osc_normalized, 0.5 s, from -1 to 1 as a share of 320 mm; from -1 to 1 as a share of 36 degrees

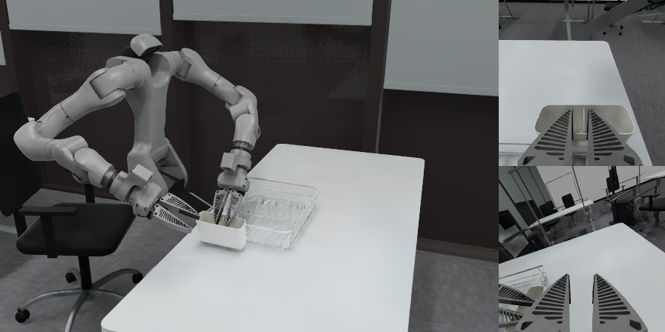R 405 -511 176, 89 12 -43, -4 -94 -33, 42. L 424 -339 100, -1 -69 -73, -100 1 0, 27. Camera 995 -1671 813, -32 88 -34, 94 34 0

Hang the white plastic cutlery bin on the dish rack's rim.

[0.000, 0.000, 0.000, 0.000, 0.000, 0.000, 0.27, -0.001, 0.031, 0.089, 0.002, -0.004, 0.003, 0.47]
